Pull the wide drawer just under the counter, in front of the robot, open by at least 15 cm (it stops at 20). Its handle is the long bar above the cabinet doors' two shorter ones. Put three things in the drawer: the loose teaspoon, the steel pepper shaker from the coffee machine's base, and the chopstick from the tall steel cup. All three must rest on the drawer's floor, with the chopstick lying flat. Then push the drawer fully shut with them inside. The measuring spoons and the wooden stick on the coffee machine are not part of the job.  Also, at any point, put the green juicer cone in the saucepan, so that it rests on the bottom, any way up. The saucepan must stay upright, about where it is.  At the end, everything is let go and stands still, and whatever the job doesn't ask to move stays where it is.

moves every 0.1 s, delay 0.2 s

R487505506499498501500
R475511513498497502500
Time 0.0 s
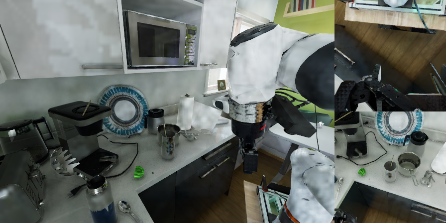C521 R561573331525596515469523408087e660517316

R464515519498495502500
R459518524497494502500
R457519527498494502500
R456517528498494502500
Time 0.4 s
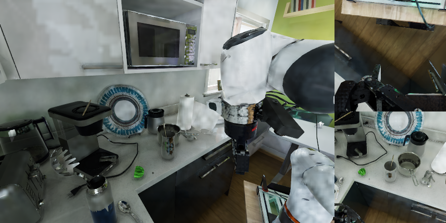C521 R553577334522597514471520406087e656515317

R456515527498493502500
R455514527498493502500
R455513526498493502500
R454512526498493502500
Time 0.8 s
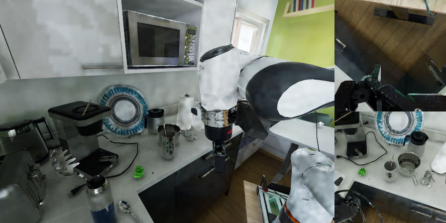C521 R541583341519597512476517404087e647512321

R453512527498493503500
R453512527498493503500
R453512527498493503500
R453512527498493502500
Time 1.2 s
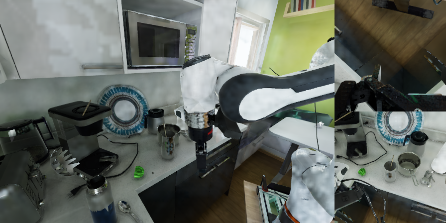C521 R529588347516598510481513403087e637510325

R453512527498493502500
R452513527498493503500
R451514528498493503500
R452514528499493503500
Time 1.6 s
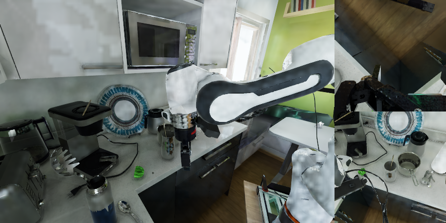C521 R517593353513599508486510401087e626509329

R453514528499493503500
R452515527499493503500
R453515527498493503500
R452515527498493503500
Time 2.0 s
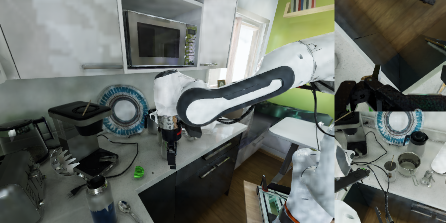C521 R505599360509599506491507401087e615510334

R452516528498493503500
R452516528499493503500
R451515528499493503500
R451513528499494503500
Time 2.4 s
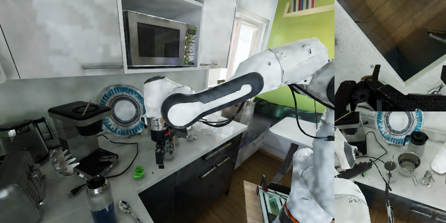C521 R493604366506600504497504400087e604513340

R450512528499494503500
R450511529499494503500
R450511529499494503500
R452510528499494503500
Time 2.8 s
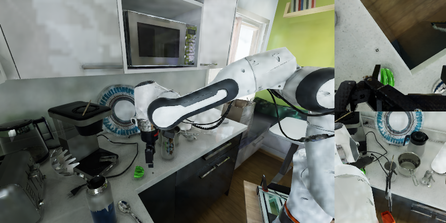C521 R481609372504600502502501400087e594519345

R461507523499495502500
R469510519500496502500
R477511515500496501500
R482511513501497501500
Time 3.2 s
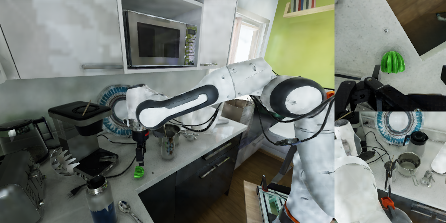C521 R470613378501600499505499400087e585524350

R485510512501497501500
R487508511
R488506511
R488505511
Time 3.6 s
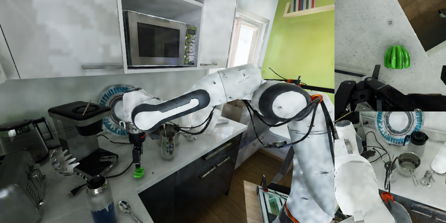C521 R467618379501600498507498400087e581528352

R489505511502498501500
R489505511502498501500
R490504510502498502500
R491501509502498502500
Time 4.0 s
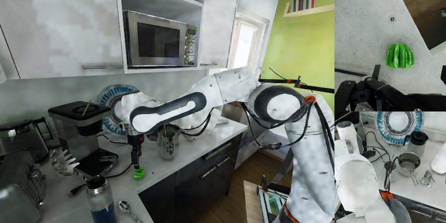C521 R465620380502600498507498400087e579530353

R493499508
R494497508
R495497508
R495497508
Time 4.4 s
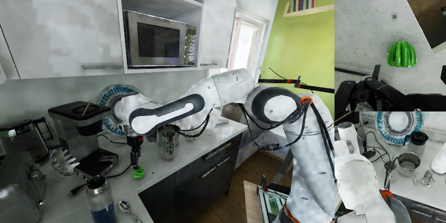C521 R464621380501600498507498400087e578531353

R496498506
R497499504
R499500502
hold
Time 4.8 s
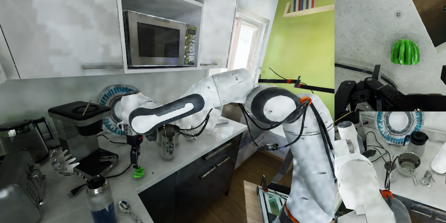C521 R463620382500600500509500400087e578531353

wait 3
R500514498499501500500
R499528497499502500500
R499542497500503500500
R501550497500504499500
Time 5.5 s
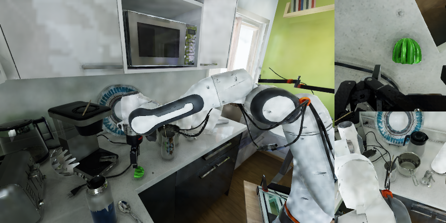C521 R462622382500600500509500400087e577532354

R503540497500504499500
R503527497500504499500
R503513497501503500500
R503506497
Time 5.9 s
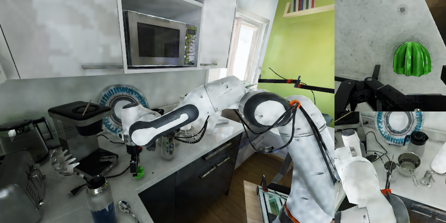C521 R462636382500600499508499400087e574535355

R504503497
R505502497
R505502497
R505502497
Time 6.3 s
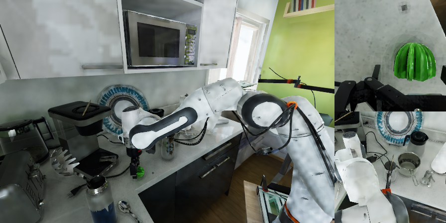C521 R461637382500600499508499400087e573536356

R505502497
R505501497
R504499498
R504497499
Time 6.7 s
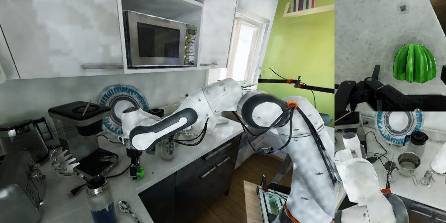C521 R462639382500600499506499400087e573536355

R503496500500500500460
R503496500500500500460
R502498500500500500460
R501500500500500500460
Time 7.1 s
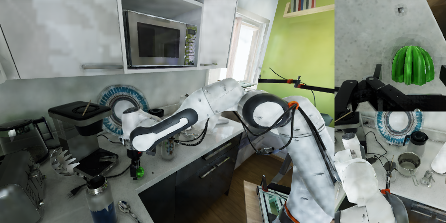C521 R462638382500600500506500400074e574535355

R500501500499500500460
R500501500499500500460
R499501500499500500460
R499501500499500500460
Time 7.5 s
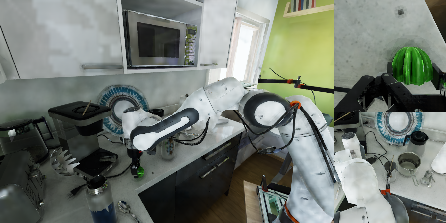C521 R463637382500600500506500400055e574535355

R499501500
R499501500
R499501500
R499501500
R499495500
R499489499
R501471506499501500490
R503453511499503500490
R507451523499506501490
R511457532499508501490
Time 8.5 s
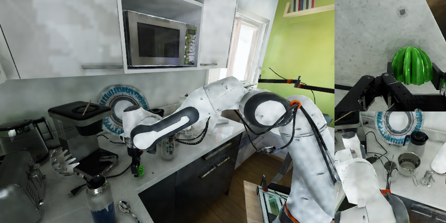C521 R463634384500600501504501400055e575534355

R513469535499509501490
R513478537499510500490
R512483537499511500490
R510484535499511501490
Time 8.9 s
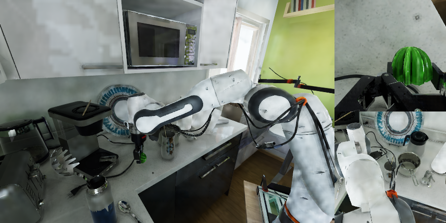C521 R466623395497600501496501400055e579531357

R510482536499511501490
R509479537499511501490
R509478535499511501490
R508476535499511501490
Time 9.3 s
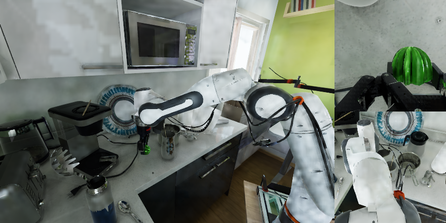C521 R469619408496600503485502401055e581531359

R508475535499512501490
R507476533499511501490
R508476534499511501490
R508477535499512501490
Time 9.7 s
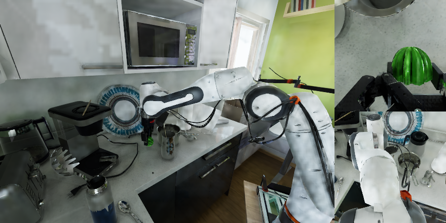C521 R473613421494600504474502403055e582531362

R508479534498511501490
R510481535498512502490
R512484536499512502490
R513487534499512502490
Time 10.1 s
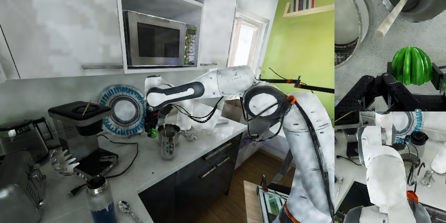C521 R477606432493600505463502407055e584531365

R516490533499511501490
R519491533498511501490
R520493531498511501490
R524496530498510502490
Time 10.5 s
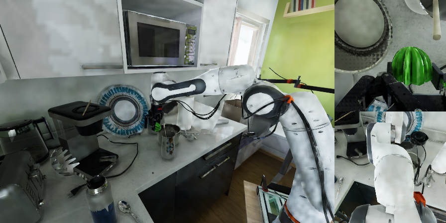C521 R484603444491599507453503412055e586531367

R526498529499509502490
R525499525499508502490
R517499516499506502490
R515501510499505502490
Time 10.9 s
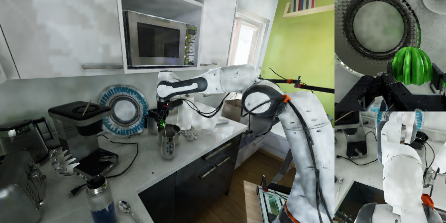C521 R492603455491599508444502417055e588531370

R513501507500504502490
R513501506500503502490
R513500504500503502490
R511499503
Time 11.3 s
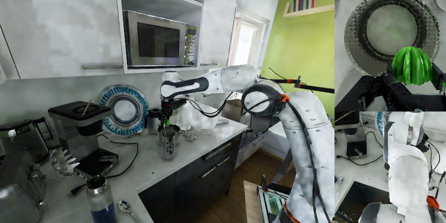C521 R497604460491599508441501420055e589531371

R509499501
R507499500
R506499500499501502490
R506499501
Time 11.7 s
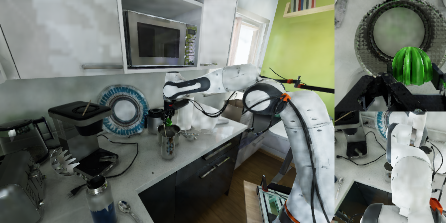C521 R500605462491599509439501421055e591530371

R506499501
R504498499
R501497497
R500497496
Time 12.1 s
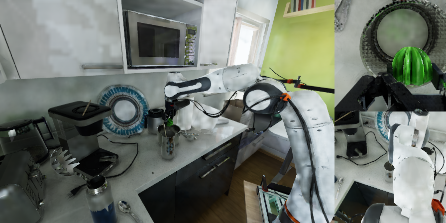C521 R503605464490599508437501422055e591529372

R499497495
R499497495
R499497496
R499498497
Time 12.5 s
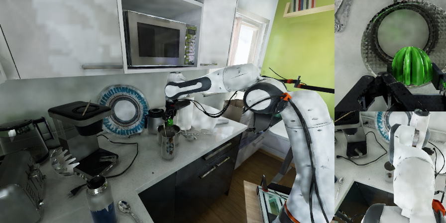C521 R503605464490599508437500422055e592529371

R499499498
hold
hold
hold
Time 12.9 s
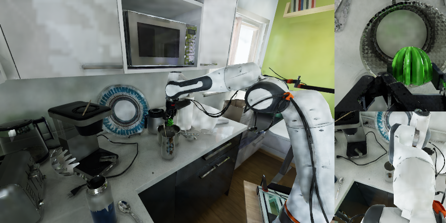C521 R503604463489599508438499421055e592528371

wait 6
R499515502
R499530503
R498539504
R498547504
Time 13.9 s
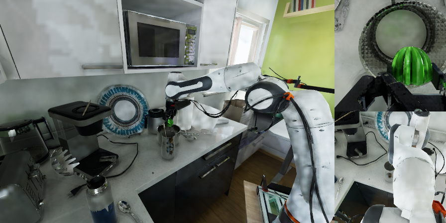C521 R502607463489599508438500421055e592529371

R498548503
R498545502
R499532502
R498526501
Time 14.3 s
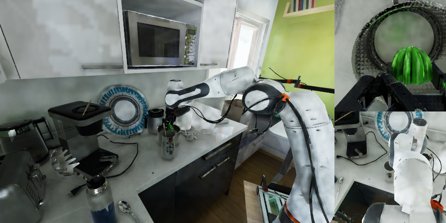C521 R502620463489599508438500422055e591530372

R498521501
R498520501
R498519501
R498517501
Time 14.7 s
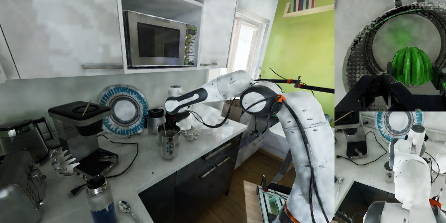C521 R503627463489599508438500422055e590532374

R497515502
R497512502
R497511502
R497512501
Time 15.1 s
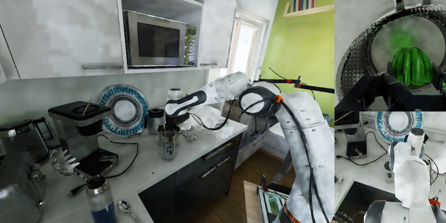C521 R503631463489599508438500422055e589533374

R497511501
R498510501
R498508501
R497506501
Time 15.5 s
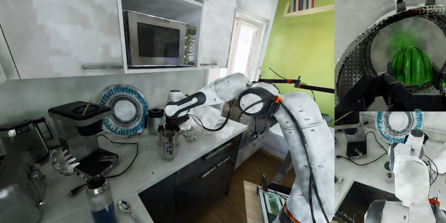C521 R503633463489599508438500422055e589533375

R497505502
R497504502500500500514
R497504502500500500511
R497504502500500500511
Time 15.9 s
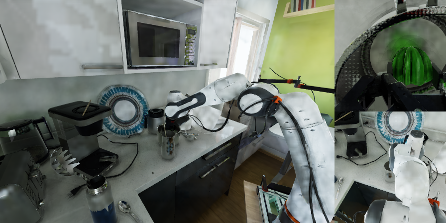C521 R503634463489599508438500422055e588534375

R497504502500500500506
R498503502
R498501502
R498499502
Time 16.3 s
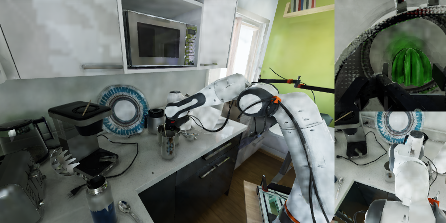C521 R503635463489599508438500422066e588534375

R498498501
hold
hold
hold
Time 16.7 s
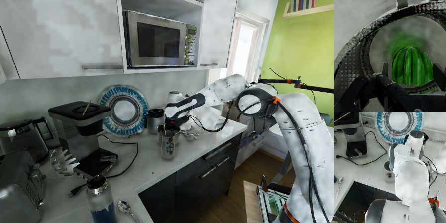C521 R502634464489599509438500422066e588534375

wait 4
R501491499
R501482499
R502469499
R503459498
R504443497
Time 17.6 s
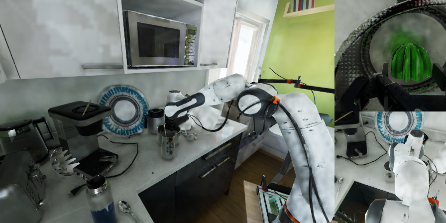C521 R501632464489599509438500422066e588534375

R505432496
R519434496499504503500
R533441496497508505500
R547464496496512508468
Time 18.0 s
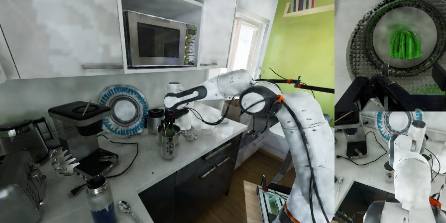C521 R500615464488599509438499421066e591531373

R557484494495514509468
R560500491495514509471
R559507489496514509480
R559509488497514510490
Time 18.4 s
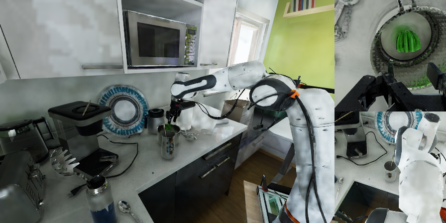C521 R512606466480598505429489430044e599524369

R557509487497514510500
R558508487497514510500
R558507487497515511500
R557507487498514510500
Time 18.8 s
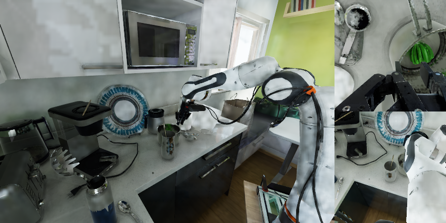C521 R526609466471596504421479442033e607519364

R557507487498514510500
R557508487498515510500
R555508487498515510500
R556508487498515510500
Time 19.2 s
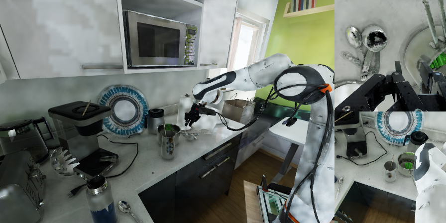C521 R540611465462592504417467455033e614515360

R556509487498515509500
R554509487499514509500
R554509486499514509500
R553510486498515509500
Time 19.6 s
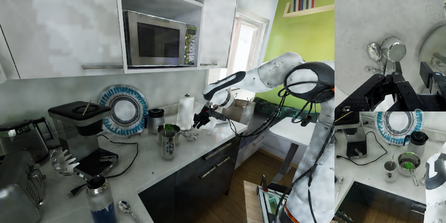C521 R555614465453588507415457470033e619513355

R553510486498515509500
R553512487498515509500
R553513487498515508500
R551513488498514508500
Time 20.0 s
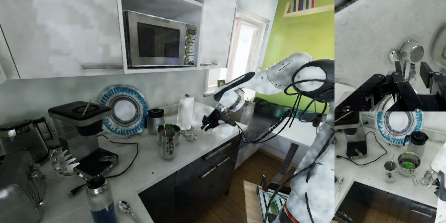C521 R569618464446583511416447484033e624511352

R550514489498514508500
R550515489498515509500
R548516489498514509500
R548517490497514509500
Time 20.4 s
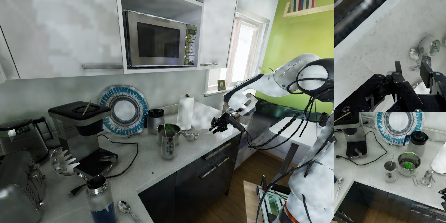C521 R583622463440578517420440499033e627511351

R546519491497514510500
R544520493496514511500
R543524497496513511500
R542528500496513511500
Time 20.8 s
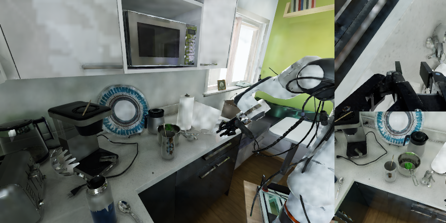C521 R597627463436572525428432512033e629511352

R540531502496513511500
R540533504496513511500
R540534506496513511500
R539533509496512511500
